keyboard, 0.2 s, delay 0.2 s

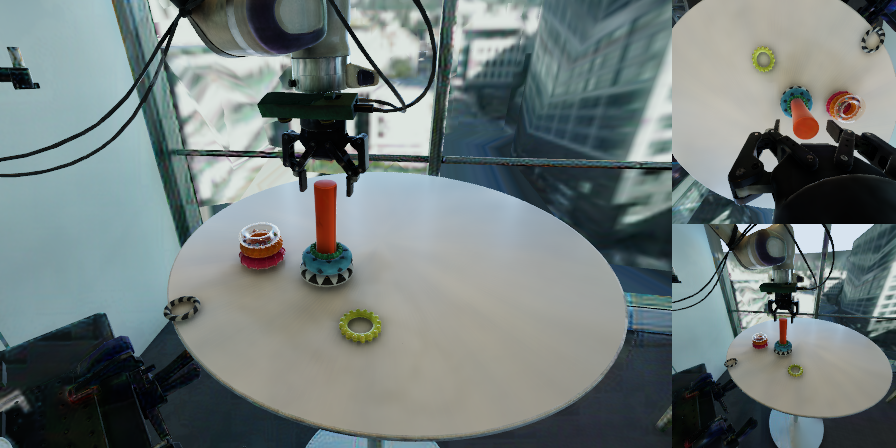R -24 245 583, 0 100 0, -95 0 31, 82. Camera 420, -1 47 88, 100 3 0

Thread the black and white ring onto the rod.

> a25 r12 s11
